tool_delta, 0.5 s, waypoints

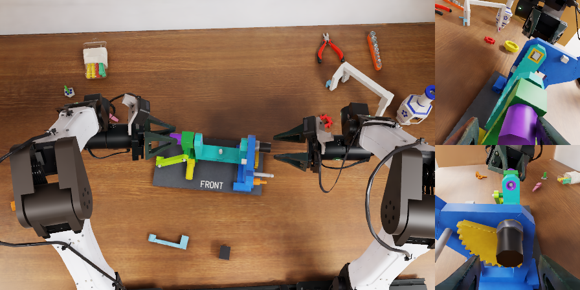R 147 773 296, -98 17 6, 7 4 100, 45. L -101 780 328, 98 18 10, 17 -43 -89, 44. Camera 906, 1 93 36, 100 -1 0

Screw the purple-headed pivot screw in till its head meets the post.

R500500500500500500501 L499496480504507491501
